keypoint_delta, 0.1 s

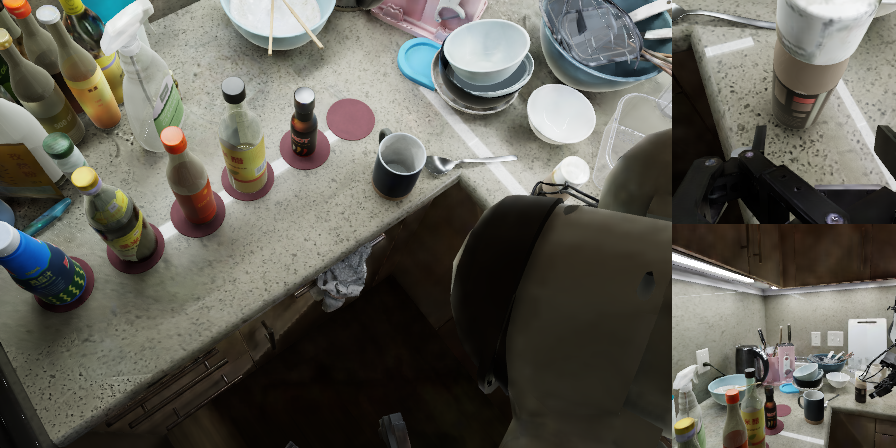R 455 798 350, -14 71 69, 97 -5 25, 79. Camera 853, 7 92 38, 100 -7 0

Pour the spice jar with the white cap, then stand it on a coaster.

R492498508490492500480503502
